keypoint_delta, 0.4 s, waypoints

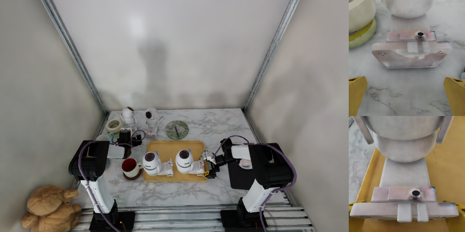R 137 798 362, -83 55 -3, -3 -1 100, 88. L -316 803 567, -16 59 79, 98 -1 20, 91. Camera 841, -2 72 69, 100 2 0

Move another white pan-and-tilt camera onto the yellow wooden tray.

R500500500498499542502500459 L501490509508491506499496507
